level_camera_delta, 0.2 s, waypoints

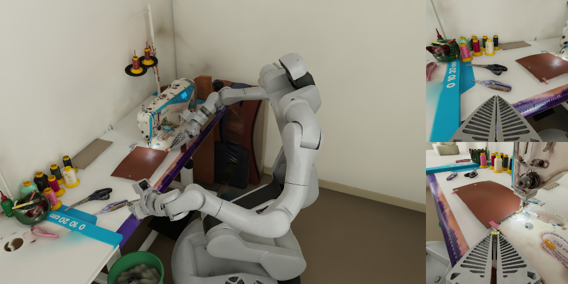R -210 1039 1472, -68 60 -43, -53 0 85, 7. L -329 962 968, -62 56 55, 67 0 74, 0. Base. Camera 1057, 0 56 83, 100 0 0

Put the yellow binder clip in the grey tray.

R500498499500500501493 L500500500 B500500500
